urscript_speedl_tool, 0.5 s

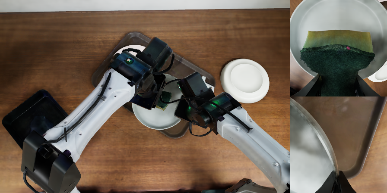R 134 794 254, -11 95 29, 92 21 -34, 4. L 34 724 280, 26 96 11, 40 -21 89, 36. Camera 921, 1 93 36, 100 -1 0

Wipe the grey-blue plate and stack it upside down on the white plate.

speedl(in_tool([-0.001, -0.001, 0.000, 0.01, 0.00, 0.01]), a=5) # right
rq_move(255) # right
speedl(in_tool([0.000, 0.000, 0.000, 0.00, 0.00, 0.00]), a=5) # left
rq_move(162) # left
